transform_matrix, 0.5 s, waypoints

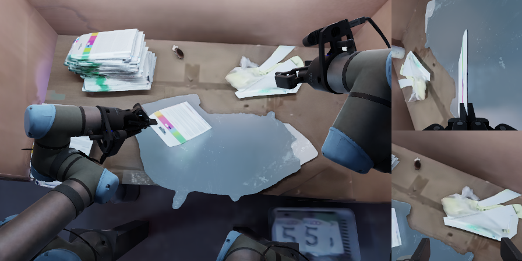R 533 -269 342, 49 24 -84, 43 -90 0, 79. L 420 105 192, 21 -69 -69, -53 51 -67, 2. Camera 211 -56 922, 25 4 -97, 6 -100 -2
right matrix: 0.759 0.434 0.485 0.533 0.365 -0.901 0.236 -0.269 0.539 -0.002 -0.842 0.342; gripper: 0.079
left matrix: -0.820 -0.533 0.209 0.420 -0.510 0.515 -0.689 0.105 0.260 -0.672 -0.694 0.192; gripper: 0.002

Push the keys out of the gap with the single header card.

right matrix: 0.765 0.445 0.466 0.604 0.377 -0.895 0.236 -0.150 0.522 -0.005 -0.853 0.251; gripper: 0.069
left matrix: -0.827 -0.521 0.212 0.395 -0.503 0.515 -0.694 0.123 0.252 -0.681 -0.688 0.158; gripper: 0.041
